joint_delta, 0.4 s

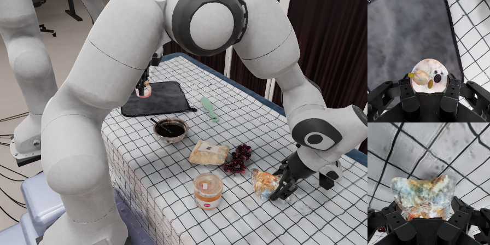R joints -11 34 -9 -111 23 120 -27, 500 -374 25, -28 36 -89, -80 -60 0, 85. L joints -3 -1 9 -157 2 156 -1, 389 284 85, -2 1 -100, -65 -76 0, 55. Camera -56 -743 701, 43 69 -58, 84 -54 0

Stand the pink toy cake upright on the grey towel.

R498513500509502502493500 L519548520476448581655490
